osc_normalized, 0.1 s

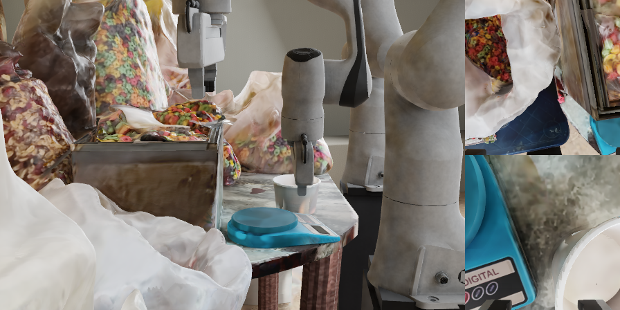R 179 -10 77, 0 -12 -99, 7 -99 12, 41. L 332 310 312, -2 -1 -100, -1 -100 1, 78. Camera 184 1150 386, 12 -97 -21, -99 -12 0

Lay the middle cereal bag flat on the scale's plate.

[0.001, 0.002, 0.024, 0.000, 0.000, 0.000, -0.09, 0.000, 0.000, 0.000, 0.000, 0.000, 0.000, -1.00]
